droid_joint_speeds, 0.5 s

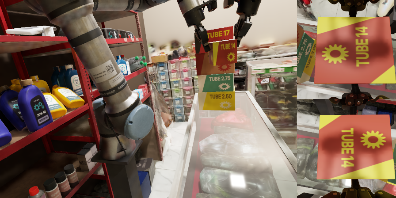R joints -35 -71 -107 -79 103 -45, 293 -95 361, -6 31 -95, 98 19 0, 0. L joints -118 -72 -107 -79 76 49, 270 20 359, 6 -31 -95, -98 -20 0, 0. Camera -561 1 405, 89 35 -28, 32 -94 -15

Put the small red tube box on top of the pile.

[-0.13, -0.27, 0.73, -0.46, 0.00, -0.02, 1.00, 0.15, -0.28, 0.76, -0.56, -0.06, 0.26, 1.00]
